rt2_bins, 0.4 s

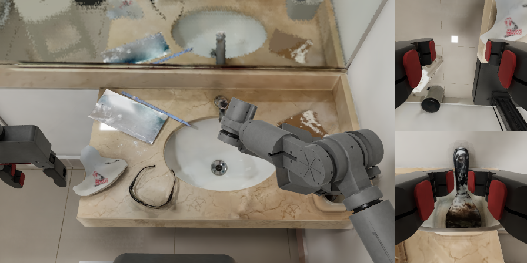R 410 -485 130, 1 -85 -53, -100 -1 -1, 36. L 384 436 130, 0 1 -100, 0 -100 -1, 106. Camera -12 -25 1155, 48 0 -88, 1 -100 1

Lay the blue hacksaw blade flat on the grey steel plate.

0 128 152 149 148 129 128 17 128 128 128 128 128 128 0
